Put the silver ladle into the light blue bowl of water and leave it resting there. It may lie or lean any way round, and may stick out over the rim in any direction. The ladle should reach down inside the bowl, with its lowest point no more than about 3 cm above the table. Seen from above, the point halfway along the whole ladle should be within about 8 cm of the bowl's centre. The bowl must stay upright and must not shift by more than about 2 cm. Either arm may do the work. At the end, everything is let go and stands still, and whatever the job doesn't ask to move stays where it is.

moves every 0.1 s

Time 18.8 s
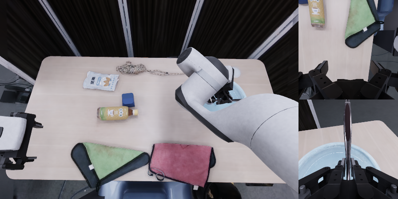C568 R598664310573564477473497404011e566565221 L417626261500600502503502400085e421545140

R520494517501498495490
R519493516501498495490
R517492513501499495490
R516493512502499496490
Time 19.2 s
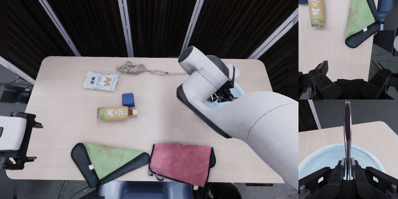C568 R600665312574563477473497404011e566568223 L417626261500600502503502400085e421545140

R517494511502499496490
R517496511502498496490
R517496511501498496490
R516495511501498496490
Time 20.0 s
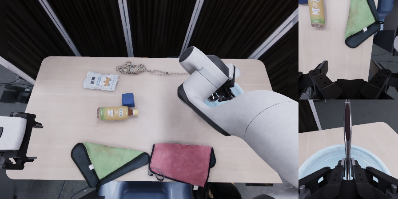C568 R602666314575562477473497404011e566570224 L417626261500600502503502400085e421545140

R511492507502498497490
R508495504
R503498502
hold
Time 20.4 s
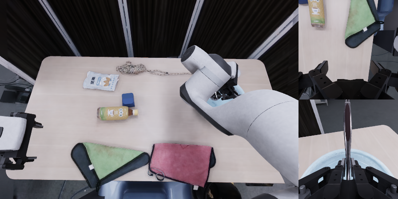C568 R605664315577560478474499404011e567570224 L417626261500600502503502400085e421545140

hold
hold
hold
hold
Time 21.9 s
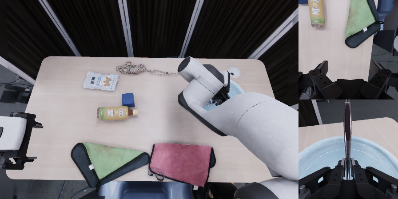C568 R604679314577561479476498403011e567575228 L417626261500600502503502400085e421545140

R503524504
R503520505
R503517506
R502515507
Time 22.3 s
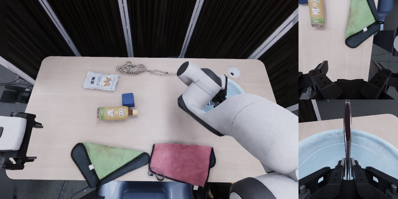C568 R604684314577561479476497403011e566577229 L417626261500600502503502400085e421545140

R502514507
R502514507
R503511507
R503511507
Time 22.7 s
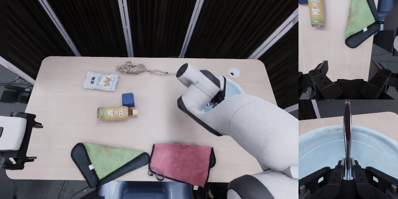C568 R604687314577561479476497403011e566579230 L417626261500600502503502400085e421545140

R503512507
R503510507
R503508507
R503506507
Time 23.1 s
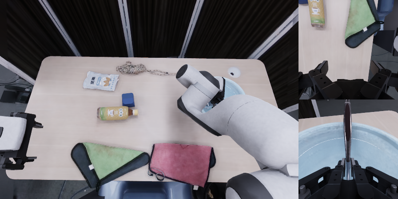C568 R604689314577561479476498403011e566580231 L417626261500600502503502400085e421545140

R502504507
R502503506
R501502504
R501501502
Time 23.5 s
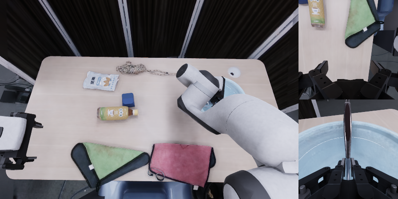C568 R605690316577561480475499403011e566582232 L417626261500600502503502400085e421545140

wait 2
R500499497
R500499497
R500499497
R500499497
R500499497
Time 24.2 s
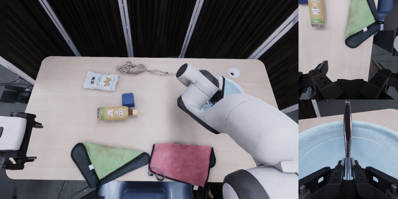C568 R605690316577561479474500403011e566582232 L417626261500600502503502400085e421545140

R500499498
R499499498
hold
hold
R499500499500500501523
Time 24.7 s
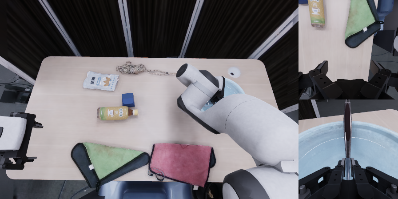C568 R605690316577560479474499403011e566582232 L417626261500600502503502400085e421545140

R499500499500500501523
R499500499500500501523
R499500499500500501514
R499500499500500501506
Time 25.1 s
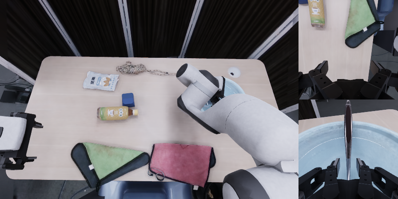C568 R605690316577560479474499403034e566582232 L417626261500600502503502400085e421545140

hold
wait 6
R495495500
R491491501
R483477503500500504500
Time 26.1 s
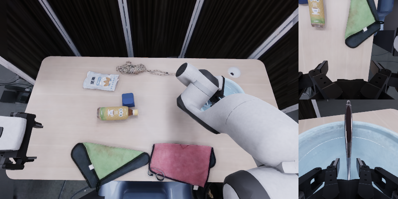C568 R603689316576561480474500403035e566581231 L417626261500600502503502400085e421545140

R477465504501500507500
R475453505502500513540
R476445504504500519540
R482442501505500522540
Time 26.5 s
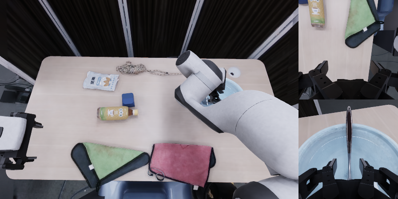C568 R595676319568571482474500403050e567574227 L417626261500600502503502400085e421545140

R488442499505500524539
R494453498505499519530
R497465497503499513522
R498485497502499507513
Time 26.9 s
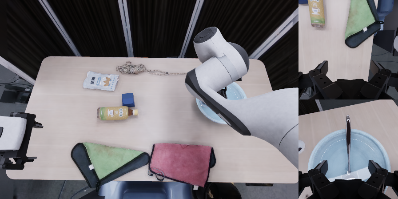C568 R593660319554582484473500404081e572563219 L417626261500600502503502400085e421545140

R497500497500498504500
R497508499
R498510500
R500508502
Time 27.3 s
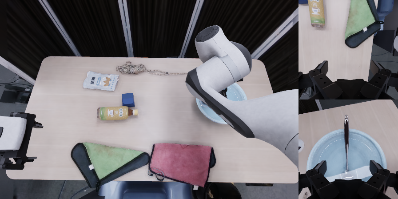C568 R592659318553584484473499404085e572561218 L417626261500600502503502400085e421545140

R501507503
R501505503
R501504502
R501502502
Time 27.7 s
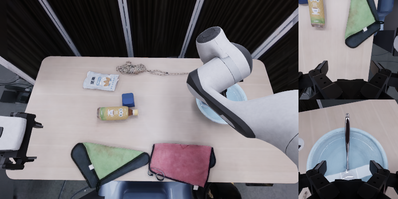C568 R592660319552584485474499403085e573561218 L417626261500600502503502400085e421545140

R500502501
hold
hold
hold
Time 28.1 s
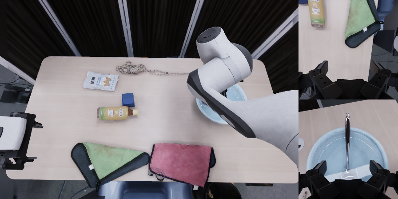C568 R592660319552584485474499403085e573561218 L417626261500600502503502400085e421545140

hold
hold
hold
hold
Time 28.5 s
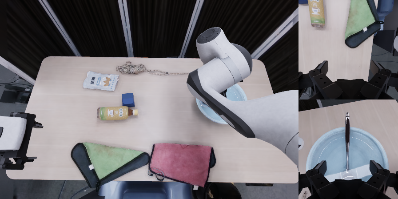C568 R592660319552584485475499403085e573561218 L417626261500600502503502400085e421545140

hold
hold
hold
hold
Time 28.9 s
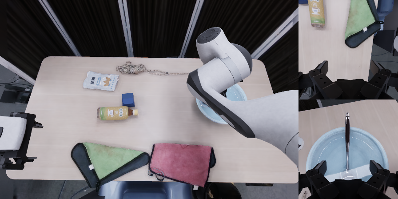C568 R592660319552584485475499403085e573561218 L417626261500600502503502400085e421545140

done
